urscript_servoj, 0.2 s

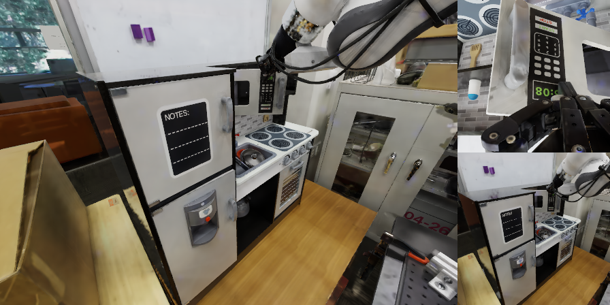R joints -37 -14 31 -135 -30 167 45, 629 -50 337, 69 -28 -67, 38 93 0, 0. Camera 266 455 413, 64 -59 -49, -69 -72 -4
servoj([-0.6464, -0.2460, 0.5484, -2.3597, -0.5264, 2.9184, 0.7792])
rq_move(254)

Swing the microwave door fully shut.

servoj([-0.6325, -0.1239, 0.4837, -2.2728, -0.4930, 2.9634, 0.6292])
